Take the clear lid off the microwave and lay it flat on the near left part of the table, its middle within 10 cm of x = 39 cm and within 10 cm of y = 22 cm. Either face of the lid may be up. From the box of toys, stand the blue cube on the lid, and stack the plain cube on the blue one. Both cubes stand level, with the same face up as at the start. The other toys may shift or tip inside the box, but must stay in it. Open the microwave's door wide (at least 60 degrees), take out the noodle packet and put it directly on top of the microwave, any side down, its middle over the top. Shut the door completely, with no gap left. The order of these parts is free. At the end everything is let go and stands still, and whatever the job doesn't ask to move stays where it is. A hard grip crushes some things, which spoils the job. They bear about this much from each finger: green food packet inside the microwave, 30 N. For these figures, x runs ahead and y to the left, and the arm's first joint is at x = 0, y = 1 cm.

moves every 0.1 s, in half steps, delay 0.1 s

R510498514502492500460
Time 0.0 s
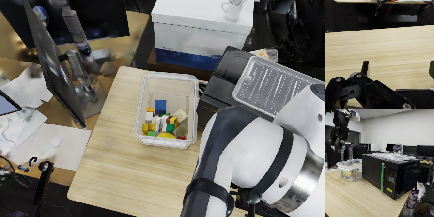C561 R546642260489596476404496529088e489554179

R519496528504484501460
R537494552506470501460
R552492571508460501466
R548492562506468501476
R553492567506466501486
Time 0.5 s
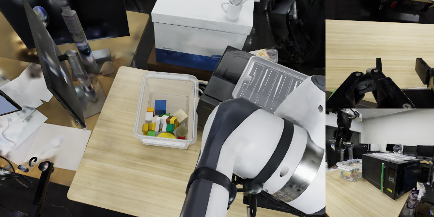C561 R550641266492597478401495516049e490554182

R558492574506460503500
R550492562506466501500
R554490569506464503500
R557490576508460503500
R547490566508466503500
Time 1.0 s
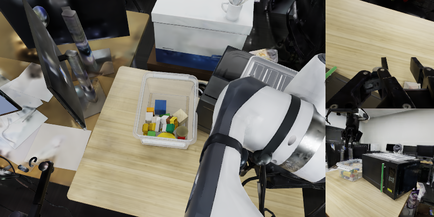C561 R558640276496598480400494494039e494554192

R550490572508464503500
R553490579509460504500
R544492569509466504500
R549492574509464504500
R553492579509460504500
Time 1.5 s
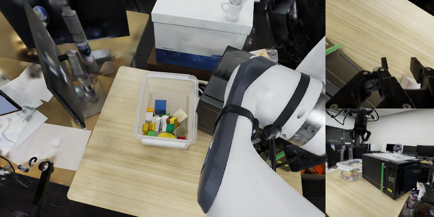C561 R566639287499599484404494471039e498556201

R545492567508468503500
R549492574509464504500
R554492581509460506500
R549492568509466504500
R554492573509464504500
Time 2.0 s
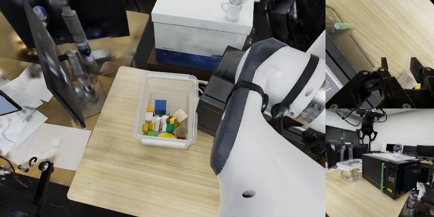C561 R573638298501599488414495450039e502559210

R559492578509460504500
R551492568508468503500
R556492573509466504500
R554494573507464505500
R547492566507466505500
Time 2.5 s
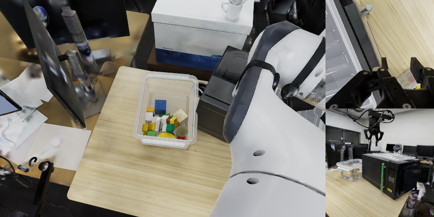C561 R581636309502600493427497432039e506563219

R544494561505468505500
R535494553505472505500
R530494548505476505500
R523492541503478507500
R520494534503482507500
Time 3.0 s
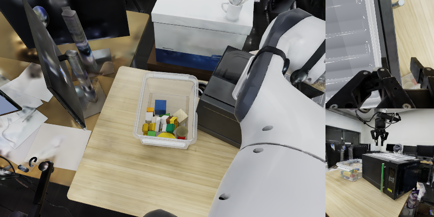C561 R588636319503600497440500420039e511568227

R513494527503486507500
R512496523503488507500
R510496522503488507500
R512496523503488507500
R512496523503488505500
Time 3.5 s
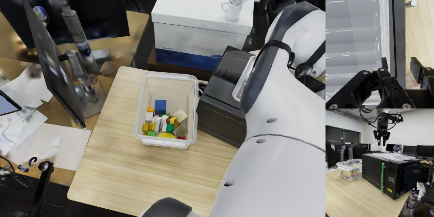C561 R590635322502600499446500416039e513571230

R509496520501490504500
R505498515501494506500
R502498511501496506500
R501498508501496506500
R501498506501496506500
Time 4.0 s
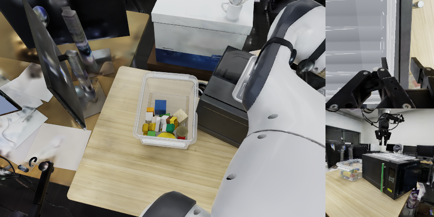C561 R592635324502600499449500414039e515574232

R499498506501496506500
R501498504
hold
hold
hold
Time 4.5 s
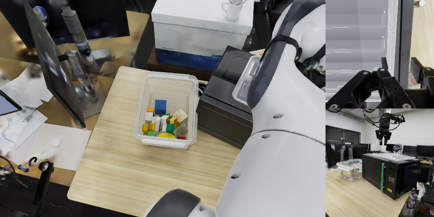C561 R592635325500600500450499413039e517575233

hold
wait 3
R501524496
R503550492
R506572491500502498500
R509580494
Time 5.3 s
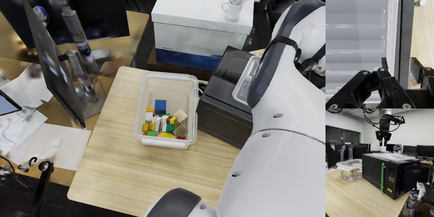C561 R592638325499600499450498413039e517575233

R507570495
R503558496
R500546498
R498536498
R498528498
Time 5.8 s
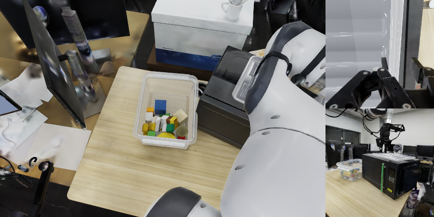C561 R593649324499600498449498414039e517576233

R498524498
R498522500
R498524500
R498524500
R498526500
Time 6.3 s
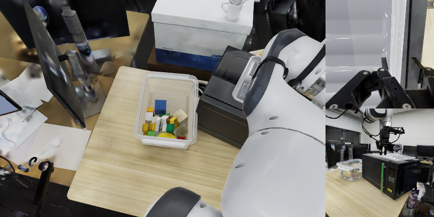C561 R593653324499600498449498414039e517576233

R500520500
R500514500
R500508500
R500506502
R500506502
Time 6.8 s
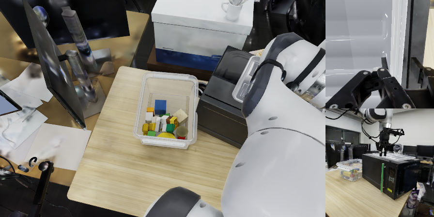C561 R593655324499600498449498414039e517576233

R498506500
R494502497
R495498495
R495494493
R497496493
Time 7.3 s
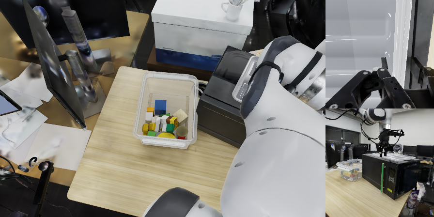C561 R593656324500600500450500414039e517575233

R501496496
R503498496
hold
hold
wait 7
R502500502500500500460
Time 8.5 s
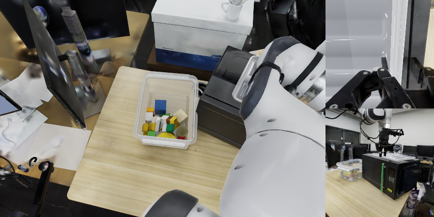C561 R593656324500600500450500414039e516574232

R502500502500500500460
R502500502500500500463
R502500502500500500474
R502500502500500500483
R500500502500500500490
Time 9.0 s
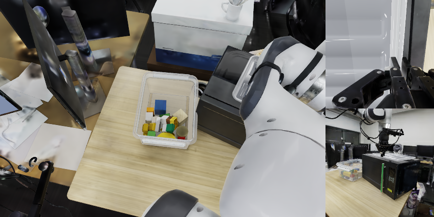C561 R593656324500600500450500413011e516574232

R500500502500500500490
R500500502500500500490
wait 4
R500478502
R500456500
R497432495
R490414488
R469416468500498502490
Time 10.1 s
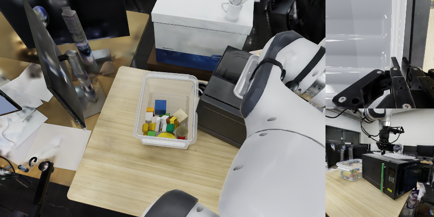C561 R593651325501600501450501413010e516574232

R450424450
R450446450
R434470437500496502490
R424488427
R414498417500494502490
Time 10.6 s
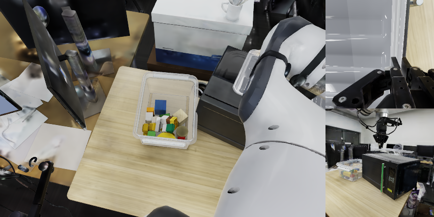C561 R588640320501600501452501412010e512568226

R427500432
R424500429504496501490
R422500429504496501490
R414500423504494499490
R426498436504496499490
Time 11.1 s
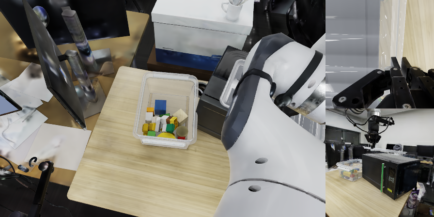C561 R577641310500600500456500410010e504561215

R425498433506496499490
R421498431506496499490
R414500423507496497490
R428498436505498497490
R424498435507498497490
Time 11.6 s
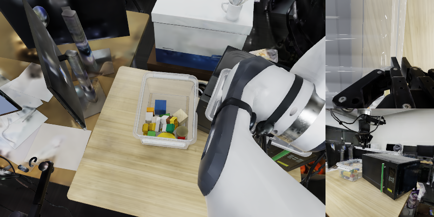C561 R565642300500600500460500408010e498556202

R423498433507498497490
R418500428507498497490
R432498439505500497490
R430496436507498497490
R427498434507498497490
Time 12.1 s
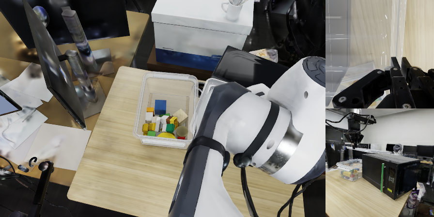C561 R553642290500600501464501407010e492554188

R420500428507498497490
R434498441505500495490
R432498439507498495490
R428498436507498495490
R422500429507498495490
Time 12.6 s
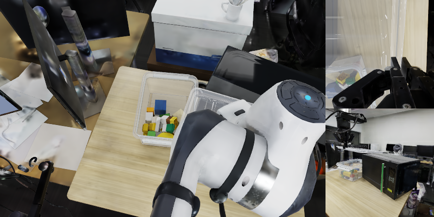C561 R542643280500600502467502406010e486555175

R438500440507500495490
R434500439507500495490
R428502436505500495490
R419504430505498497490
R434502441
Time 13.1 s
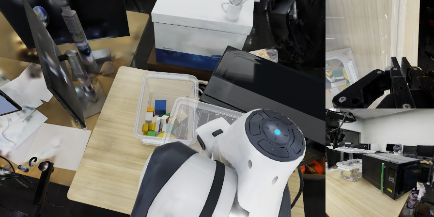C561 R531644271501600504471504405010e480558161

R428504440
R421506441505500497490
R410512439
R424508449
R419512453
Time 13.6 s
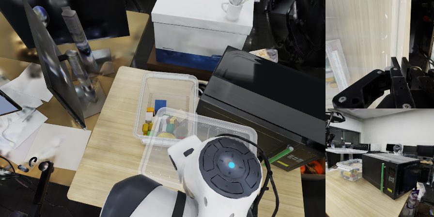C561 R519645263502600505474505404010e476564148

R414516458504504503490
R404522458
R421518465504502503490
R420522469
R416524472
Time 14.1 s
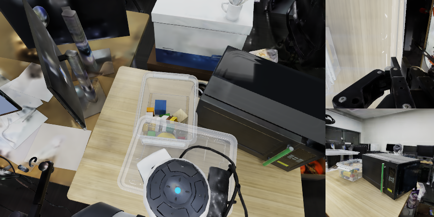C561 R505649258503600505476506403010e475570139

R405530474502506502490
R425524478502506500490
R424526480502506500490
R422528484504506501490
R411534486504508501490
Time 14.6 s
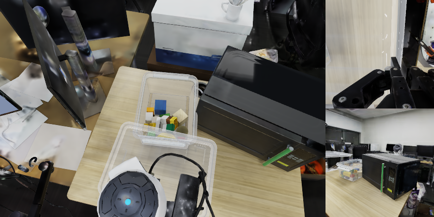C561 R491654256503600505477505403010e477574134

R430528491506508501490
R430528493506506501490
R426530493506506501490
R416534493506506501490
R432528494506508501490
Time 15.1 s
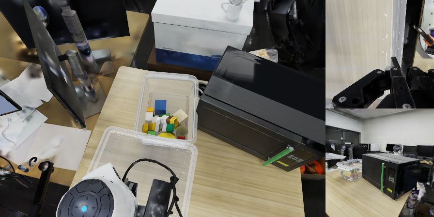C561 R477659254502600505477505403010e480575132

R432532496504508501490
R427536497504508503490
R417542497502508502490
R433536498502506502490
R437546499502506500490e489482524
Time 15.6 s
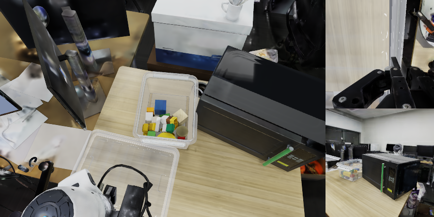C561 R463665253502600506477507403010e482574133

R439556499502508502490e484476532
R435568498502508500490
R451556499500508500490
R461566501500506500490
R467576502500506502490
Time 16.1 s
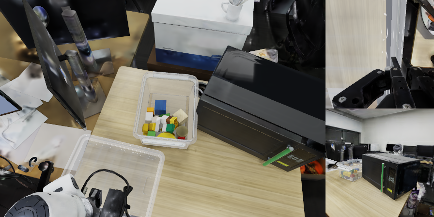C561 R452674253503600507477507403010e481569140

R469590502500508502490
R476576500500508502490
R482580501500508502490
R487584504500508502490
R491594504500508502490
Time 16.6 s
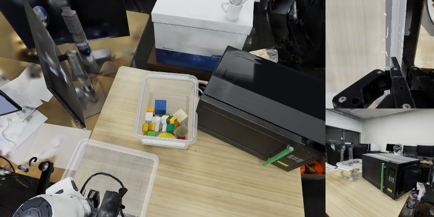C561 R448687253503600507477507403010e478562153

R498576502500508502490
R499580504498508502490
R499582506498508502490
R501564506500508502490
R501556504498508502490
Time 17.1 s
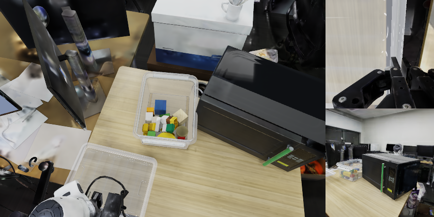C561 R446702254502600507477507403010e474557171

R503548507500508500490
R502546509500506498490
R502546509500506498490
R501534508500506500490
R501530508500506502490
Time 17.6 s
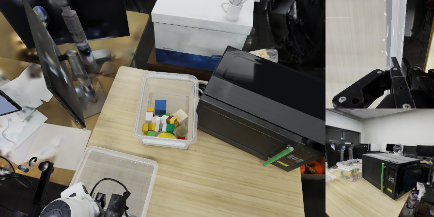C561 R447711254503600507476507403010e472556186

R500526510500506502490
R501524508502506500490
R501518506502506500490
R501518506502506502490
R501516506502506500490
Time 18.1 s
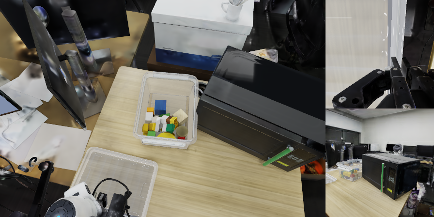C561 R447715255502600506477507403010e473556197

R503518507502506500490
R503516505500508502490
R503510505500508502490
R501504504498508502490
R502502502500508502490
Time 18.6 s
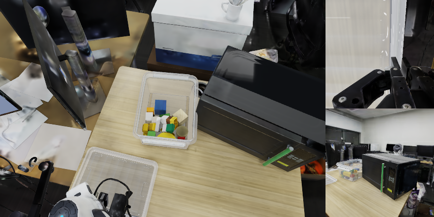C561 R447718255502600507477507403010e476557205

R502502500500506500490
R504502499
R504502499
R504500499
Re493500495
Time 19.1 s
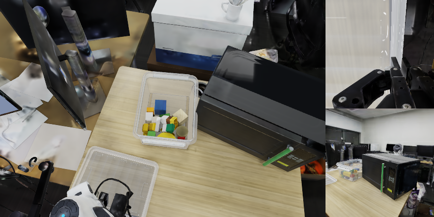C561 R446718255501600506474507404010e478557206

hold
hold
hold
R504500501
R506500501
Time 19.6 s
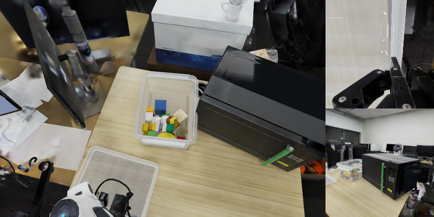C561 R446718255501600506473506404010e478557206

R506500499
R506500499
R504500499
hold
hold
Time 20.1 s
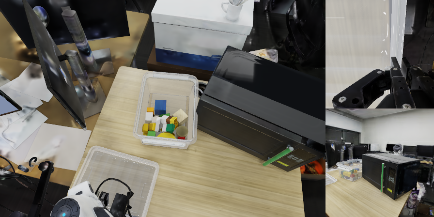C561 R447718256501600506473506404010e478557206

hold
hold
hold
hold
hold
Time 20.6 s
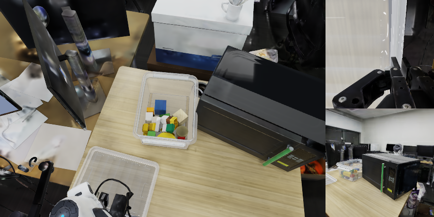C561 R447718255502600507474507404010e477557205

hold
R500500502500502500525
R500500502500502500525
R500500502500502500524
R500500502500502500515
R500500502500502500505
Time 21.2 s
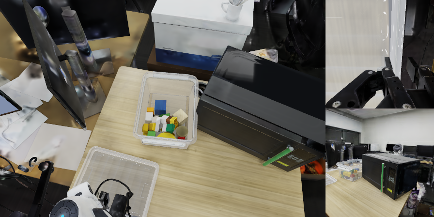C561 R447718255502600507474507404032e477557205

hold
hold
hold
hold
hold
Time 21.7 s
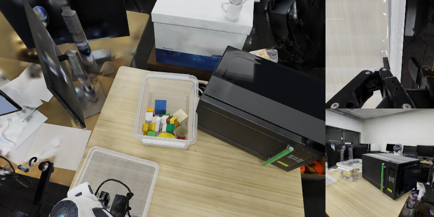C561 R447718255502600507473507404035e477557206

hold
R496500497
R496476497
R496452497
R499422508500496502540e461488336
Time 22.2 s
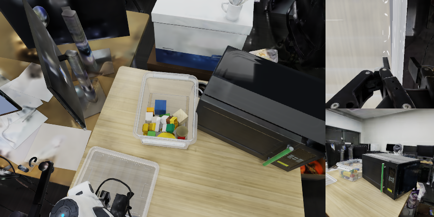C561 R448718256503600506472506404035e477557204

R502390523502494500540e465490301
R511366561506490501537e476490307
R517350595508486501527e491494336
R514382578509488504518
R530406581504490503509
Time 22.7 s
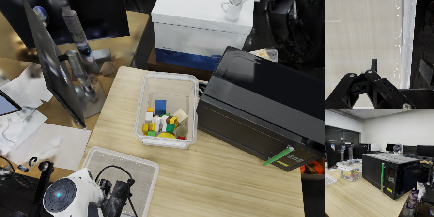C561 R450704264504600504473505404070e473555187

R540424583498492502500
R549422600496490501500
R556416618494490499500
R549426611494490501500
R539440599494492501500
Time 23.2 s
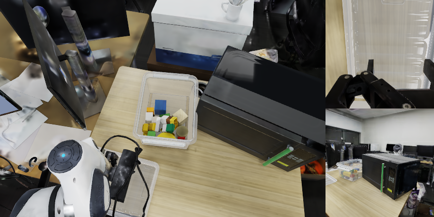C561 R458687282506600506477507403075e473555183

R529454587493492503500
R517472562493492503500
R519480562493490503500
R522482569493490503500
R526480580491490502500
